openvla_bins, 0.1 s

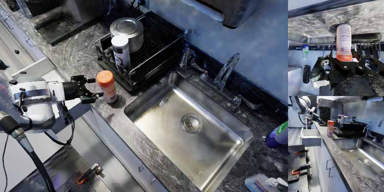R -198 -40 818, 77 -16 61, -52 -71 48, 82. Camera 798, 1 -54 -84

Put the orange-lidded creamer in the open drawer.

132 127 132 128 128 128 253
